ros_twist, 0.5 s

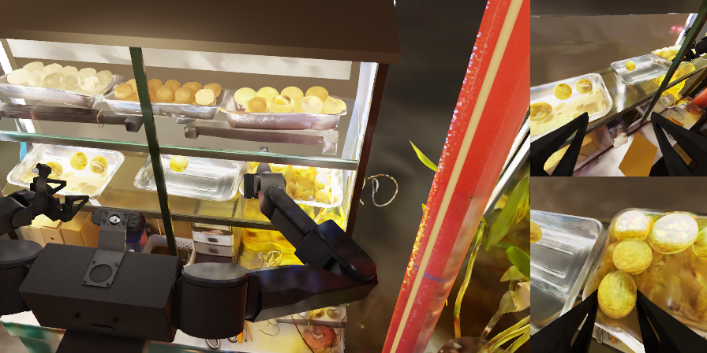R 522 -199 34, 62 30 -72, 27 -95 -17, 51. L 355 259 123, 82 -46 -35, -49 -87 0, 89. Camera -482 -360 1036, 72 10 -69, 13 -99 0

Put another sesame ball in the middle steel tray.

right_twist: {linear: {x: -0.009, y: 0.005, z: 0.051}, angular: {x: 0.17, y: -0.32, z: 0.01}}
right_gripper: {position: 0.049}
left_twist: {linear: {x: 0.000, y: 0.000, z: 0.000}, angular: {x: 0.00, y: 0.00, z: 0.00}}
left_gripper: {position: 0.090}
